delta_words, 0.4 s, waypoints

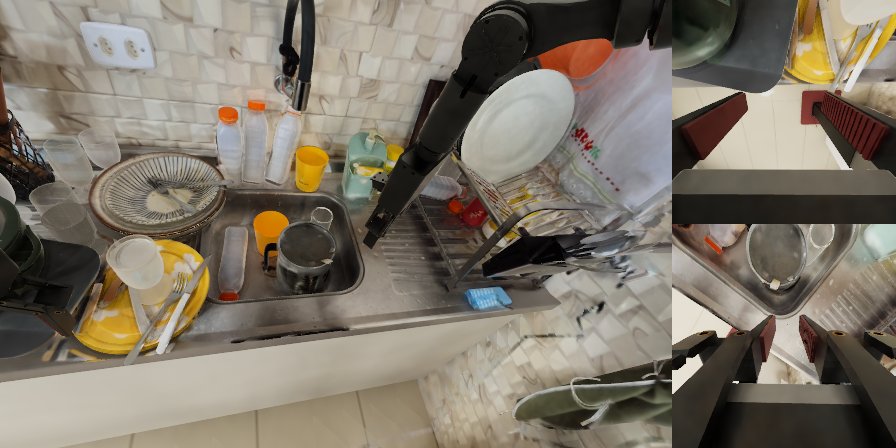R 170 424 373, -1 99 12, 63 -9 77, 31. L -313 458 153, 1 100 0, 98 -1 18, 86. Camera 721, 15 73 67, 98 -21 0

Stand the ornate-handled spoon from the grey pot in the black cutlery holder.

R left 53 down 93 away 18 cw 8 tipleft 8 open 1 L right 0 tipaway 0
